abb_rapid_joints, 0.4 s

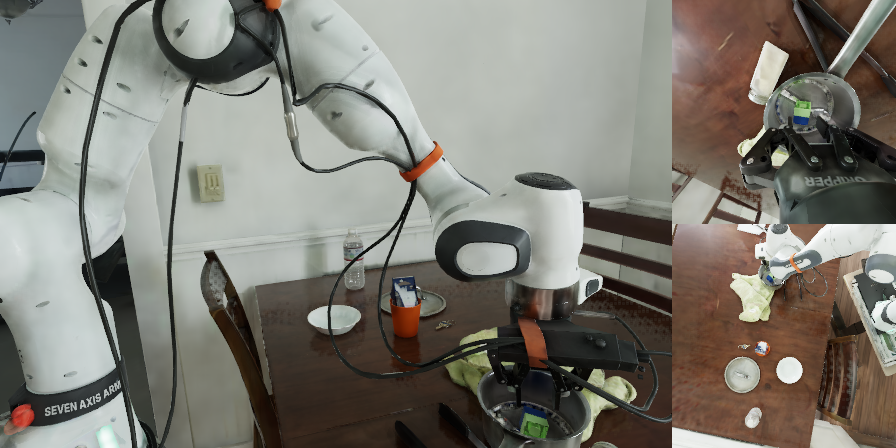R joints -44 34 1 -108 16 148 -84, 485 -441 85, 16 3 -99, -46 89 -5, 44. Camera -102 -626 493, 69 69 -22, 70 -71 -5
MoveAbsJ [-44.3,34.3,0.7,-108.5,16.3,147.7,-83.5], vmax, fine, tool0;
g_MoveTo 44.0;

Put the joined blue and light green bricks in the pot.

MoveAbsJ [-44.3,23.9,-1.2,-110.4,14.5,137.9,-82.1], vmax, fine, tool0;
g_MoveTo 85.0;
